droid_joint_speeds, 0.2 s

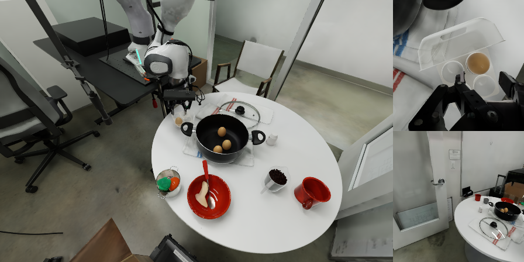R joints 10 52 -34 -144 -59 204 -84, 332 -127 81, 2 -12 -99, -77 -63 6, 53. Camera 775 -556 631, -40 53 -75, 79 61 1

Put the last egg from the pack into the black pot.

[-0.02, -0.01, 0.01, 0.00, 0.00, 0.00, 0.00, 0.37]
